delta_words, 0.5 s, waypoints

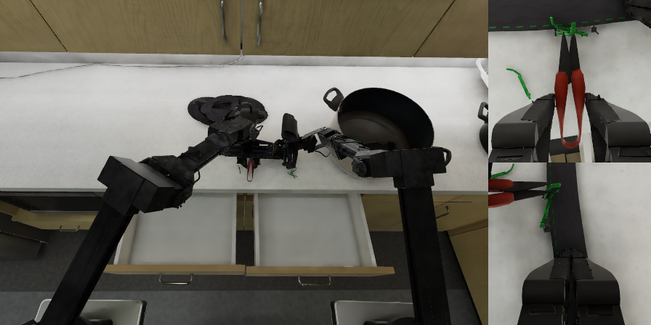R 93 749 430, -74 66 12, 16 0 99, 0. L 29 726 371, 13 99 0, 99 -13 -10, 24. Camera 766, 1 89 46, 100 -1 0

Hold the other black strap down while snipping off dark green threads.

R right 2 down 7 near 5 tipnear 1 tipright 1 L left 2 down 11 near 2 tipnear 1 ccw 1 tipleft 1 open 1
